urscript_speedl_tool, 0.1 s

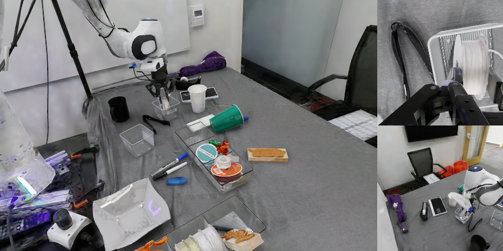R -159 516 975, 1 100 1, 91 -1 42, 27. Camera 612, -5 57 82, 100 9 0

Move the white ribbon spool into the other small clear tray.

speedl(in_tool([-0.029, -0.030, -0.194, 0.00, -0.01, -0.05]), a=5)
rq_move(255)
